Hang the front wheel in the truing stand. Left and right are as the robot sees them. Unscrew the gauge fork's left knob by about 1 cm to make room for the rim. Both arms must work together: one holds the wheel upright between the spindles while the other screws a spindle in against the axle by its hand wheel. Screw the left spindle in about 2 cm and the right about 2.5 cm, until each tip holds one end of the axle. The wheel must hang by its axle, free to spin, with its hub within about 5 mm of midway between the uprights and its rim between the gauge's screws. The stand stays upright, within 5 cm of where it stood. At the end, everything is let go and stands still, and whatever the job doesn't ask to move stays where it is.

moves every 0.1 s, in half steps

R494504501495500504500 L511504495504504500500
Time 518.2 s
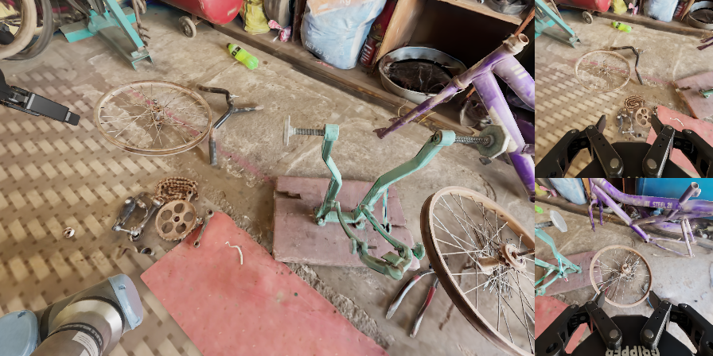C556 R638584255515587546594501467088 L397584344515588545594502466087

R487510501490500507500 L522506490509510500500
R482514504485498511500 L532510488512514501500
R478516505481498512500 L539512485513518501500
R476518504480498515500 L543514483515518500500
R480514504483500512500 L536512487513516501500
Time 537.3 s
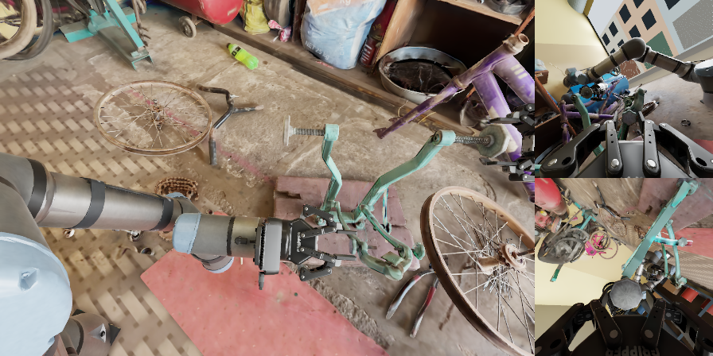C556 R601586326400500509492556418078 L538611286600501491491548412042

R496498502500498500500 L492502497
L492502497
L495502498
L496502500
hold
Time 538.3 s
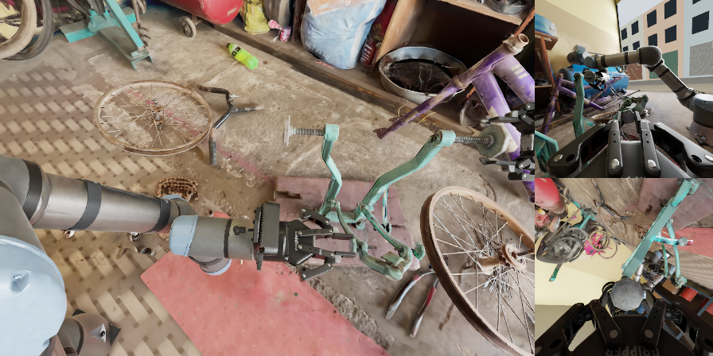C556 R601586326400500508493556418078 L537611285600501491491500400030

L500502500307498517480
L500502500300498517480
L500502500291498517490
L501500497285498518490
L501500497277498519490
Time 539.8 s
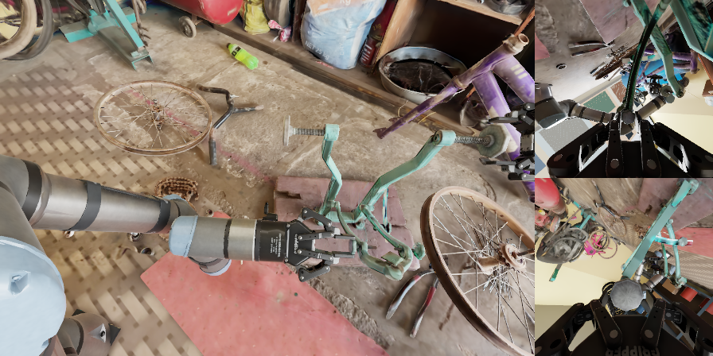C556 R601586326400500508493556418078 L537612285600501492508455589030

L499498498199498525490
L499498498192498525490
L499498498183498525490
L500498500177498525490
L500498500169498527490
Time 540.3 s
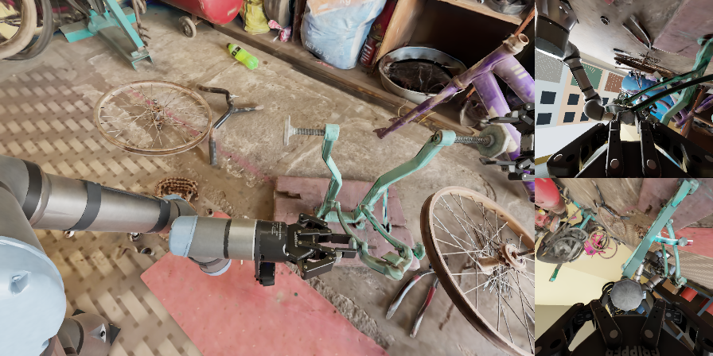C556 R601586326400500508493556418078 L537612285600500492507541591030

L500498500163498527490
L500498500155498529490
L500498500148498529490
L500498500139498529490
L500498500133498529490
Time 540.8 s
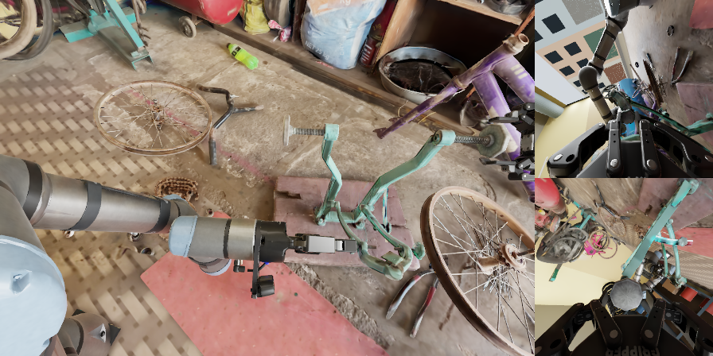C556 R601586326400500508493556418078 L537611285600501492502596526030

L500498500125498531490
L500500500119498531490
L501500502159498529490
L501500502199498525490
L501500502239498522490
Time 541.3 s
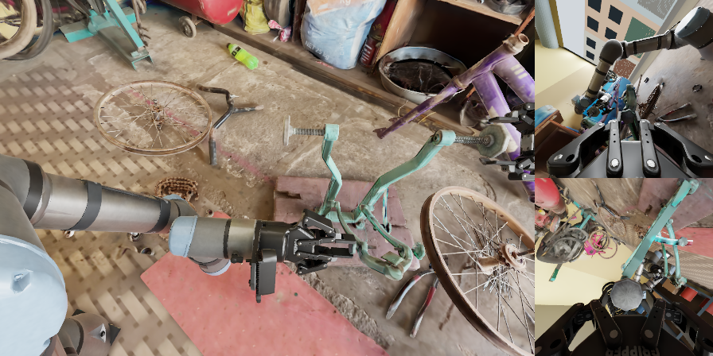C556 R601586326400500508493556418078 L537611285600501492495581442030

L501500502281498519490
L500500500321498515490
L500500500410500509514
L500502500498500501510
R500500500498500501460 L500502500582500493510
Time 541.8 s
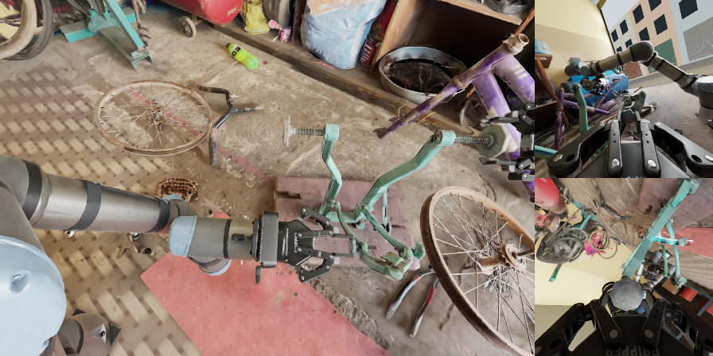C556 R601586326400500508493556418078 L537611285600501492492533406031

R500500500496500500460 L502502499639500487510
R500500500448498505460 L502502499671500486507
R498502501401498508490 L503502501685500484500
R498502501359498512460 L503502501694502485500
R498502501332498515460 L502502499702502484500
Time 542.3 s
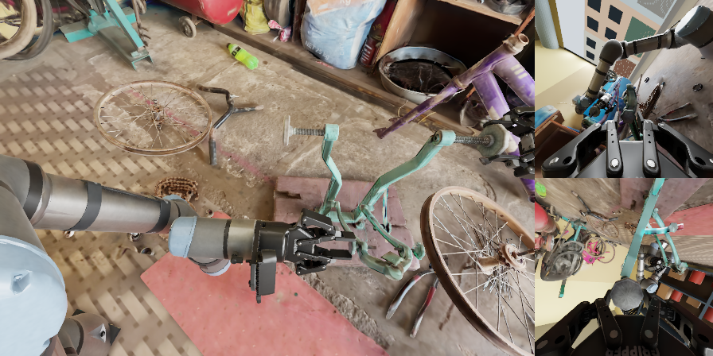C556 R601585326400499508492526404066 L537611285600501492496591458040

R498502501317498517460 L502502499709502483500
R500502500311498517490 L500500500717502482500
R500502500352500512514 L500500500723502481500
R499502498399498509510 L501500502731502480500
R499502498486500502510 L501500502738502481500
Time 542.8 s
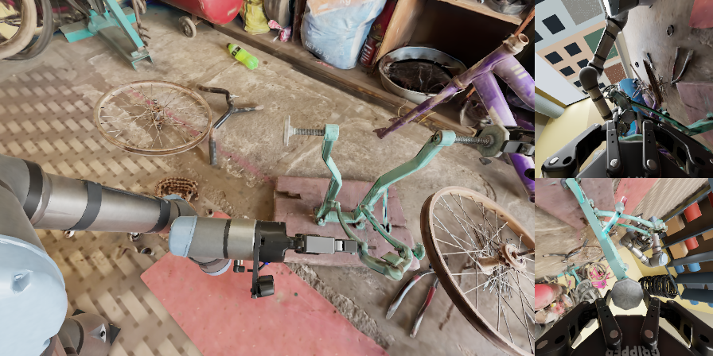C556 R601585326400499508493450414068 L537611285600500492503590544040

R499502498563500494510 L501500502746502480500
R499502498624500489506 L501500502753502479500
R500502500660500487500 L501500502759502478500
R500502500679500485500 L500500500767502477500
R500500500687500484500 L502500499775502476500
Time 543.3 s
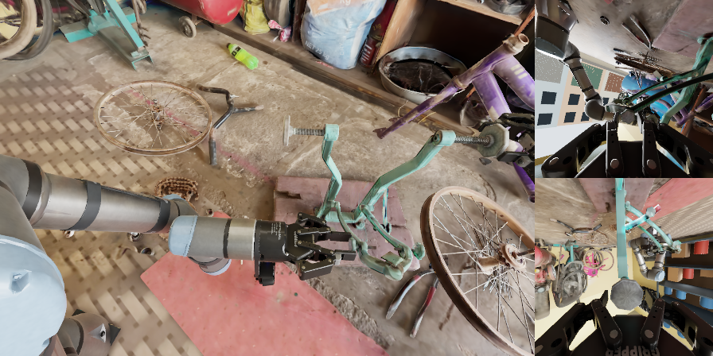C556 R600585326400499508492504400076 L537612285600500492508523597040

R500500500645500487460 L502500499782502475500
R500502500601500491460 L502500499791502476500
R500502500515500500460 L502500499797502475500
R499500498437500506490 L502500499805502474500
R498500501378500510460 L502500499811502473500
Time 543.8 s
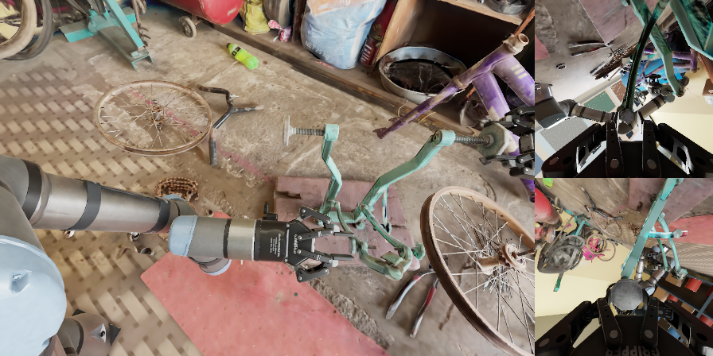C556 R601586326400500508493538408062 L537612285600500491507439579040

R498500501340500513460 L502500499818502474500
R498500501321500515460 L502500499827502473500
R498500501313500516490 L502500499833502472500
R498500501355500513514 L502500499841502471500
R498500501399500509514 L500500500847502470500
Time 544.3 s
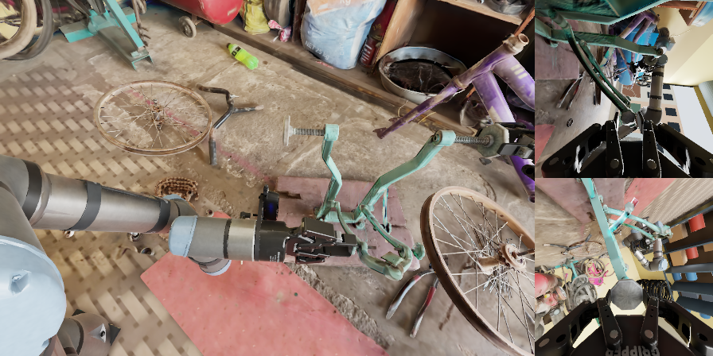C556 R600585326400499508493459409062 L537612285600501491501400503040

R499500498486500502514 L499500498856502471500
R499500498563500494514 L499500498862502470500
R499500498624500489510 L499502498871502469500
R500500500660500487500 L499502498877502468500
R500500500632500488500 L500502500837502473500
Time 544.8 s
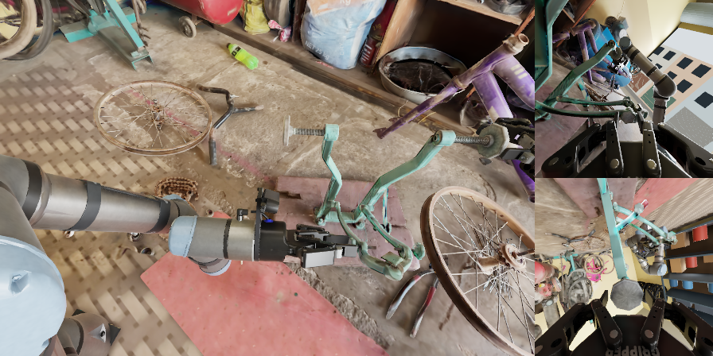C556 R600585326400499508492486401076 L537611285600501491494434425040

R500500500594500491500 L502502499797502475500
R500502500557500495500 L502502499757502479500
R500502500530500498500 L502502499715502482500
R500502500514500498500 L500502500675500485500
R499502498506500499500 L500502500586500493470
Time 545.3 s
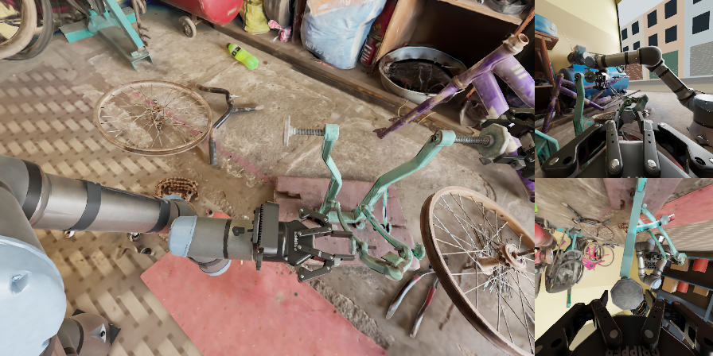C556 R600585326400499508492518402076 L537611285600501492492516402040

L500502500498500501470
L500502500415500506470
L502502499359500512490
L502502499327500514480
L502502499313500516480
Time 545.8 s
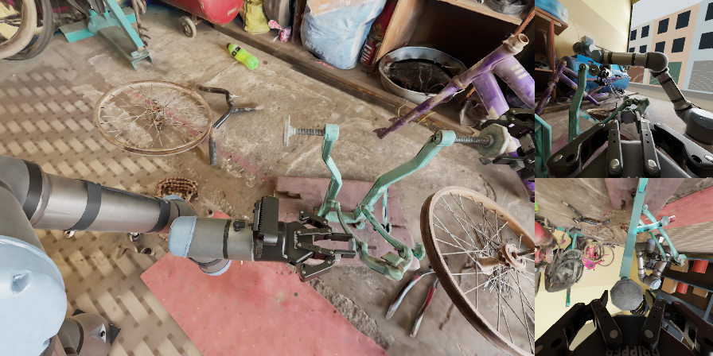C556 R600586326400500508492519402076 L537611285600501492492480402030

L502502499305500518480
L502502499298500516490
L501502497290500518490
L501502497283500518490
L501502497277500519490
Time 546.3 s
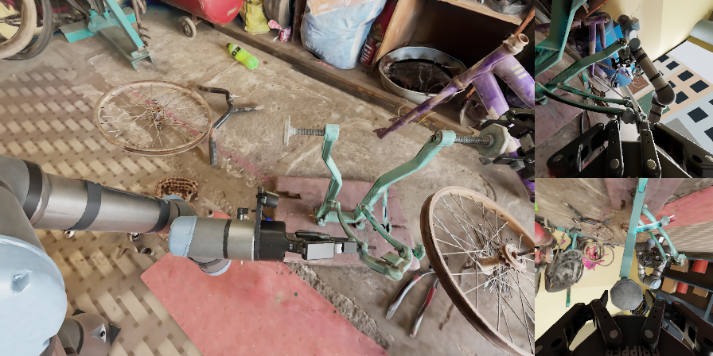C556 R600586326400500508492519402076 L537611286600501492497411454030

L501502497269500520490
L501500497262500519490
L500500496254500520490
L500500496247500521490
L500500496241500522490
